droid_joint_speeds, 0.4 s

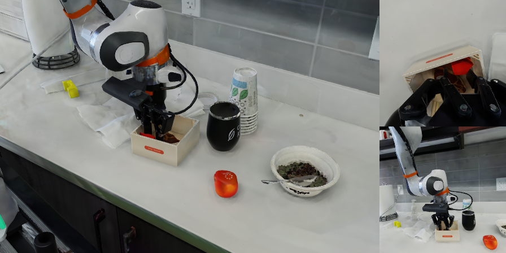R joints 1 8 -10 -151 0 158 -9, 425 -70 43, -1 -2 -100, -1 100 -2, 38. Camera -157 -792 687, 58 59 -55, 72 -70 1

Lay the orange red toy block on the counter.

[0.01, 0.00, 0.00, 0.00, 0.01, 0.00, 0.00, 0.54]
